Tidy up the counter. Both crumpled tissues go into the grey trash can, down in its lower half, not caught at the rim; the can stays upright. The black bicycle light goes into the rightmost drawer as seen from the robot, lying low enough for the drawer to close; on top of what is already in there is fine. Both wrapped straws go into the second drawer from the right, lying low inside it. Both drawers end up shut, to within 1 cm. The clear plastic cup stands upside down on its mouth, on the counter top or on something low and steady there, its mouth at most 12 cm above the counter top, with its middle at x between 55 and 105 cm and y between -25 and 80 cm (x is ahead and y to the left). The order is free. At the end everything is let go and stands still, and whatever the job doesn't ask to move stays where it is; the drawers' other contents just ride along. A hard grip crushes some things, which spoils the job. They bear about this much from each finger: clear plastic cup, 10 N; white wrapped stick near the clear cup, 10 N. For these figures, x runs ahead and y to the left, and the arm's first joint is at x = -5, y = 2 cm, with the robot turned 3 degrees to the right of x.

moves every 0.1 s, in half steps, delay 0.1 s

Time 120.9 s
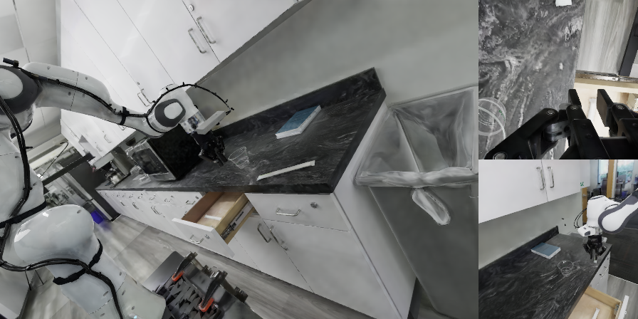C517 R443566468502600501438502422024e378442385

R568494455496488504500
R570496456496488504500
R568498459496488504500
R568498461497488506500
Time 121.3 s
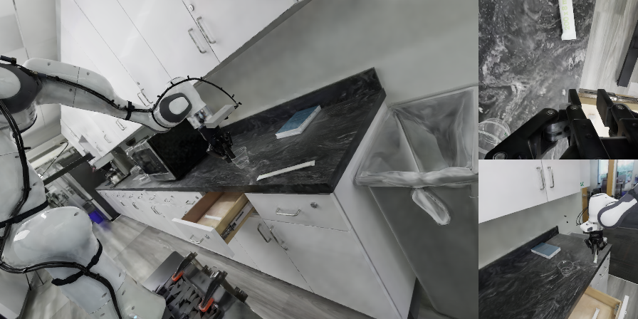C517 R453565461503600501441502420024e380442385

R568498461499488506500
R568498463499488506500
R568500461499490506500
R568500461497490506500
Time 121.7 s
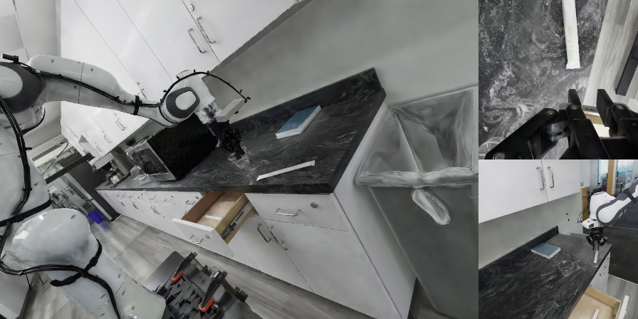C517 R464565456503600501443502418024e384444386

R568500463497490506500
R568500463499488506500
R568500463499488506500
R568500463499488506500
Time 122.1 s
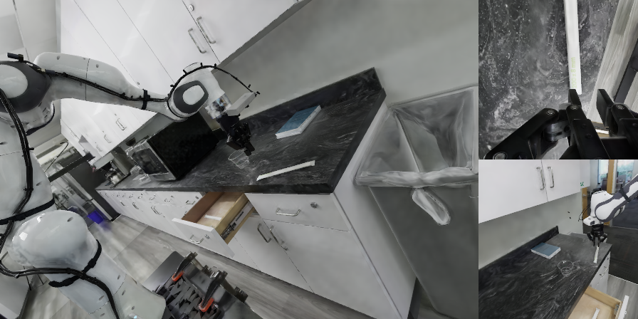C517 R475565451503600500445502416024e387445387

R568498463499488508500
R568498463499488508500
R549500473499490508500
R546500475499492506500
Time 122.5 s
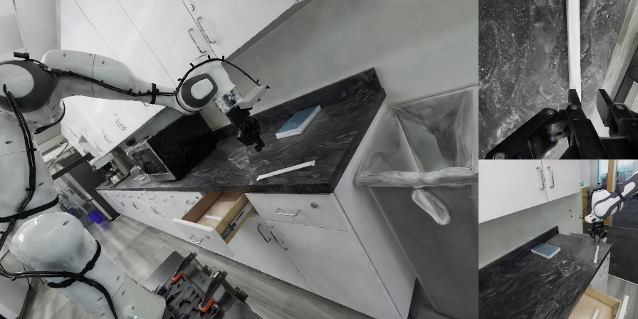C517 R485565445503600500448502415024e392448388

R540500480499492506500
R538500480499492506500
R526500483501492508500
R524500483501492508500
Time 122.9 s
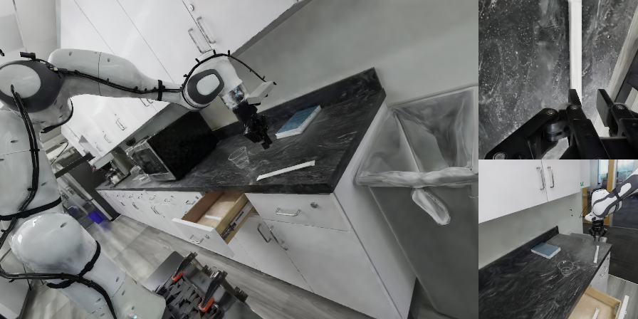C517 R492565443503600500449501414024e395450390

R520498484501492508500
R518498484501492508500
R516498484501494508500
R517498486501494506500
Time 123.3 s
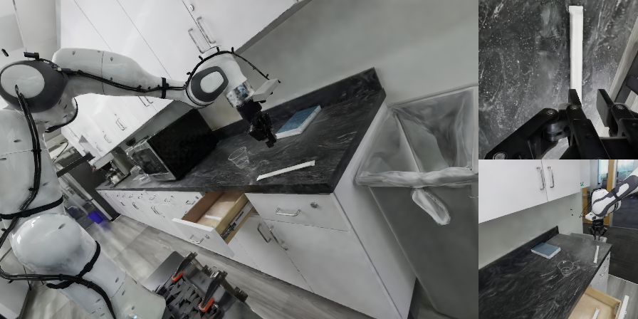C517 R495566441503600500450501413024e397451390

R517498486501494506500
R515498486501494506500
R511498489501494508500
R505500489501494508500
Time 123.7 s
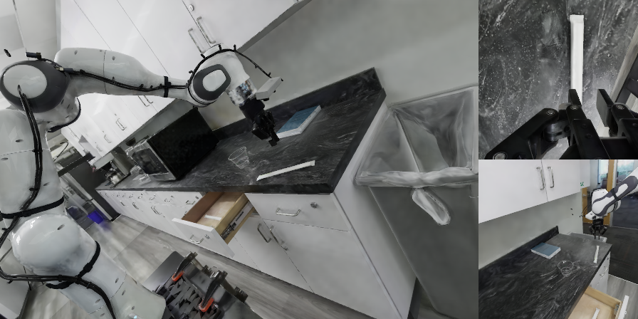C517 R498565440503600499451501413024e398452390

R501500492501494508500
R497498494501494508500
R497498494501494508500
R497498494501496508500
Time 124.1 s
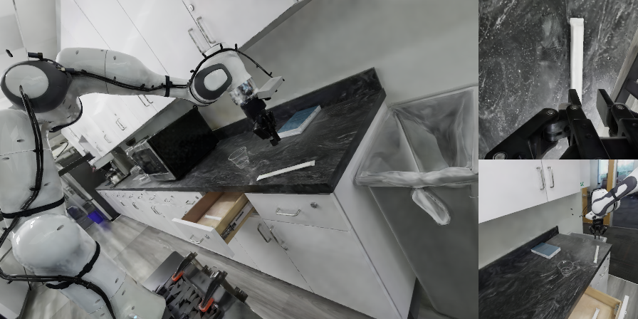C517 R498566439503600499451501413024e398452391

R497498494501496506500
hold
hold
hold
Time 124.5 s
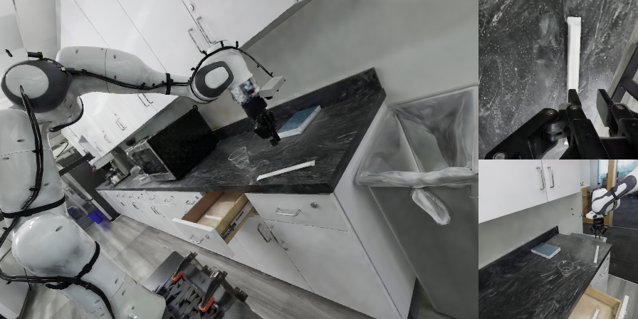C517 R498565438500600499453499412024e399452390

hold
hold
hold
hold
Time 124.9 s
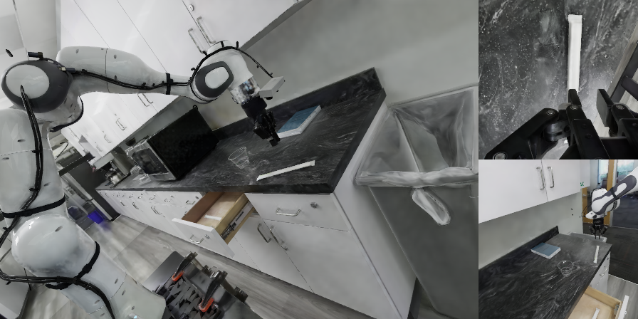C517 R498565439500600500453499412024e399453390

hold
R485516508500500500506
R467530516500500500506
R456548521500502500505
R450560523
R462570518502504496500
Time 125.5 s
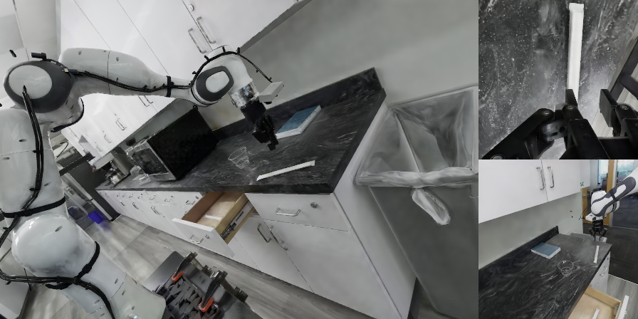C517 R494569441497600499455498411030e399453391

R473576513501504494500
R486578505501504494500
R494574501501504494500
R498558500501504494500
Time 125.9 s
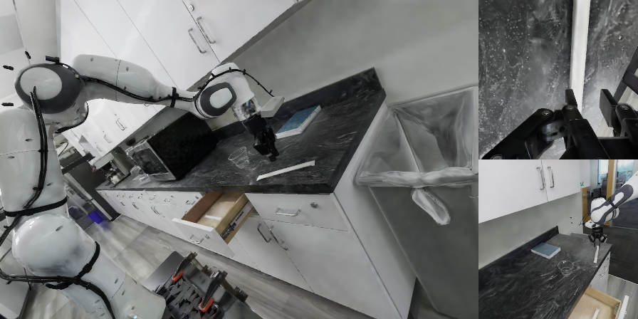C517 R490580443497600499454498411031e400455394

R500548500501504494500
R500540500
R500534500
R500528500
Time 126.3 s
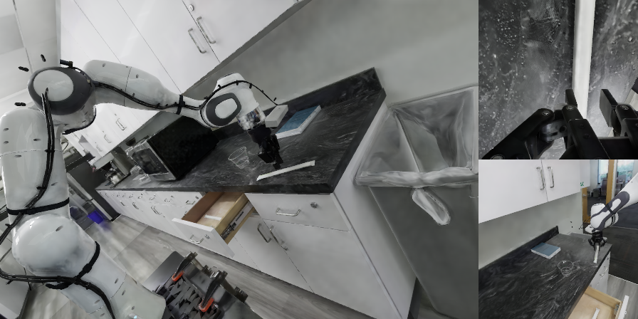C517 R490588443498600499453498412031e402458397

R502524498
R502522498
R502522500
R500522500
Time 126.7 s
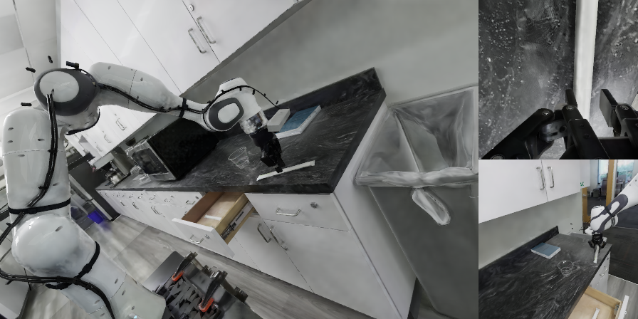C517 R490591442498600499453498412031e403460398

R500520500
R502514500
R502508500
R502504500
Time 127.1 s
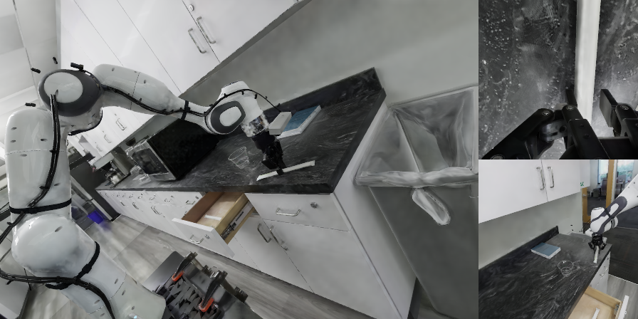C517 R490594442498600499452498412031e404461398

hold
hold
hold
hold
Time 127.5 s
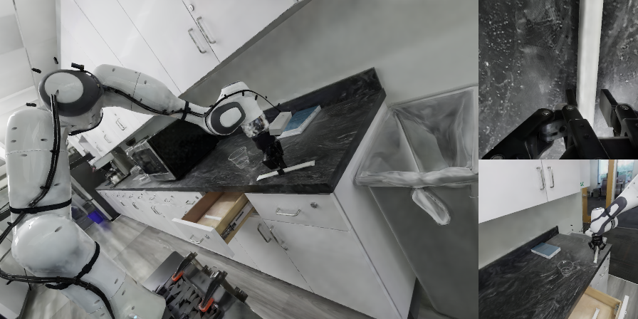C517 R490594443499600500452499412031e404461398

R496498498500498500477
R498496498500498500477
R498494500500500500480
R498494500500500500490
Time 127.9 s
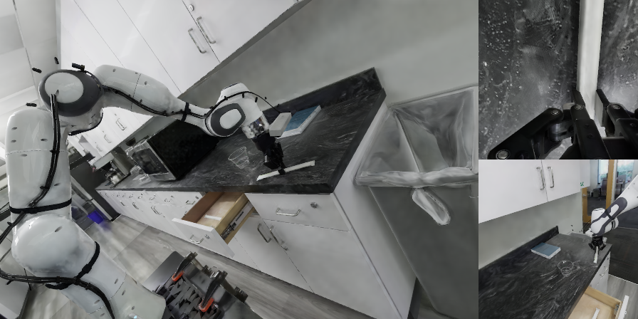C517 R490595443500600500453500412013e404461398

R498494498
R498494498
R498496498
R498498498
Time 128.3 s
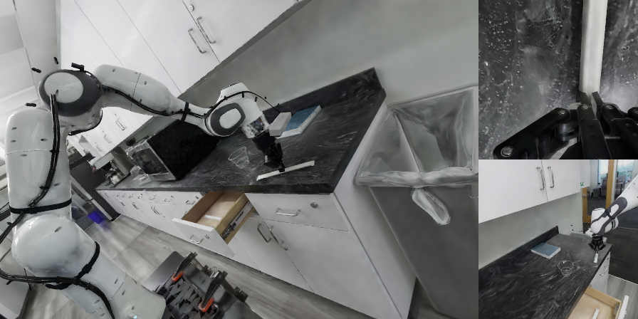C517 R490594443500600500453500412008e404461398

hold
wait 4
R498460500
R496420502
R481388508
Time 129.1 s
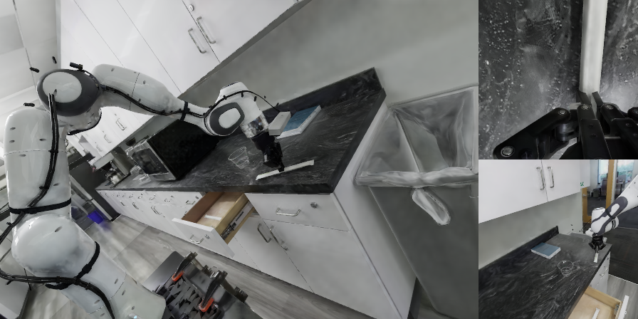C517 R490593443500600501453501412008e403460397

R463370510
R443368514
R431376517494504501500
R445416508494504501500
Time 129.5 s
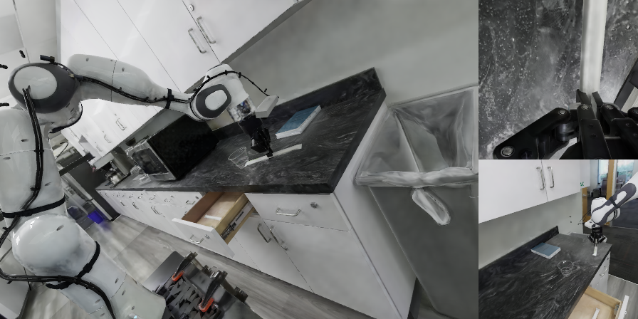C517 R487575447500600502455502411008e397452392

R464456498494504501500
R482488486494504501500
R496504482492506501500
R501506486492506501500
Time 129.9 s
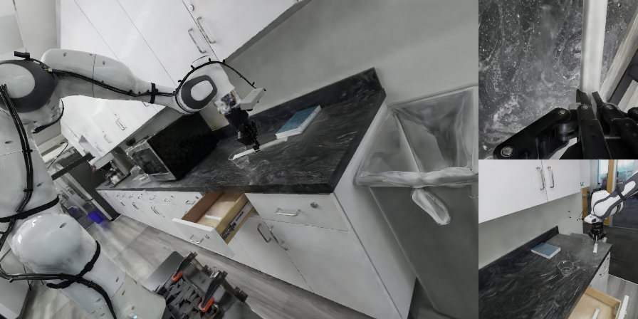C517 R481566448500600503455503411008e392447387

R501502490494504501500
R502502496494504499500
hold
hold
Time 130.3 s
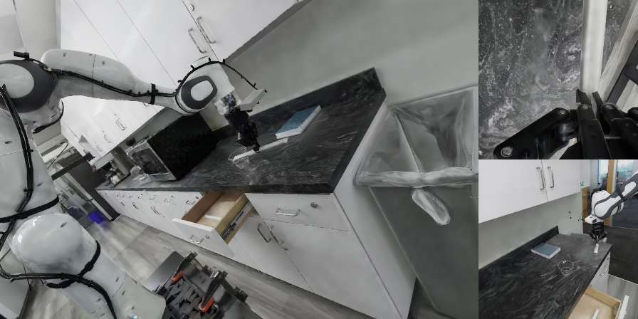C517 R481566447500600501453501412008e392447387

R502502502
R504502502
R506502501
R506502501
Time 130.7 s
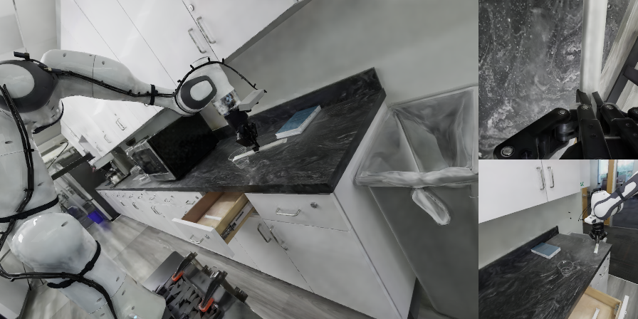C517 R480566447500600500453500412008e391447388

R504500504
R504500504
R504500504
hold
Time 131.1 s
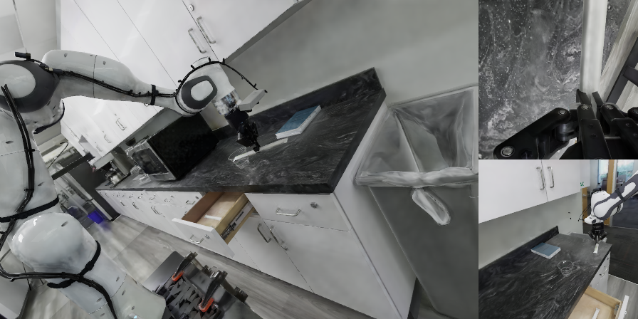C517 R481567447500600499453500412008e391447388

hold
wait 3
R477504508
R456508517502502502500
R434512525502504502500
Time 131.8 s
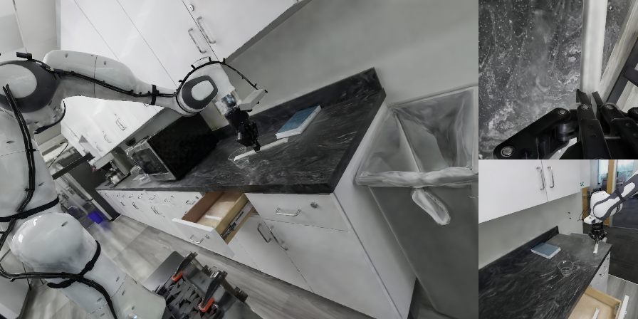C517 R481567447500600499453499412008e391448389

R418516527502506500500
R414514527502506500500
R414510525504506498500
R416506523506508497500
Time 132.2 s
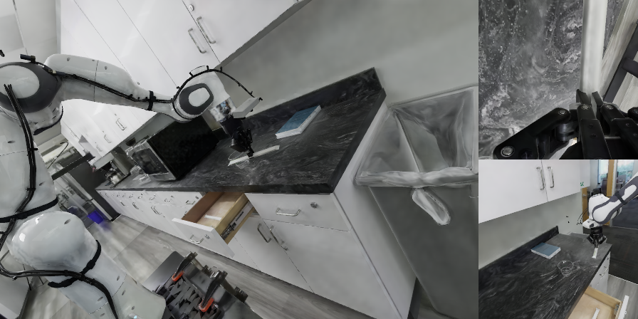C517 R471570452498600498451497413008e389447390

R416506521506508495500
R416506521506508495500
R416506521506506495500
R416506521506506495500
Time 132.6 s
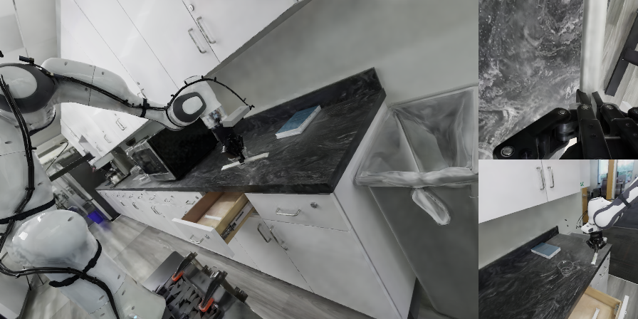C517 R460572457498600497448497415008e386446389

R418506521506506495500
R418506521506506495500
R418506521506506497500
R418508521506506497500
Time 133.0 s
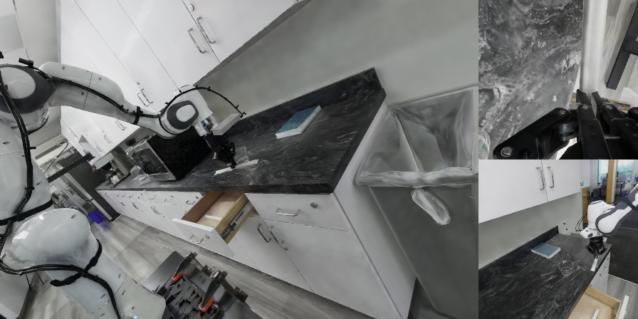C517 R449575461498600497445497416008e382445389

R420508521506506497500
R420508521506506495500
R420506521506508495500
R420506521508508495500
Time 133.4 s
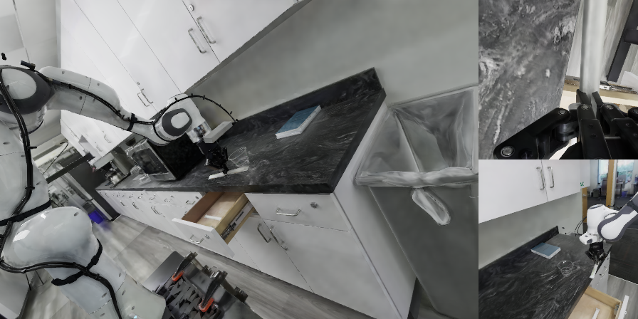C517 R438577466498600497443496418008e379444390

R420506521508506497500
R422506520506506497500
R421506518506506497500
R422506520506506497500
